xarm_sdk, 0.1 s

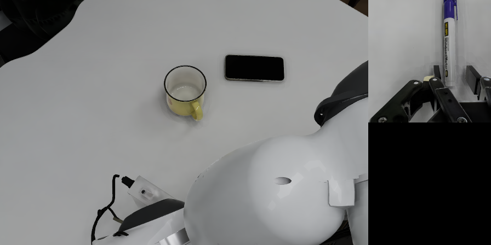R 428 254 18, 6 -47 -88, -99 -14 0, 40. Camera 263 403 965, 30 -33 -90, -75 -67 0
arm.set_servo_cartesian([427.6, 253.6, 18.0, 179.8, -28.5, -81.9])
arm.set_gripper_position(386)

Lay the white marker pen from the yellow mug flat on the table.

arm.set_servo_cartesian([427.6, 255.6, 38.9, 179.8, -28.4, -81.8])
arm.set_gripper_position(594)
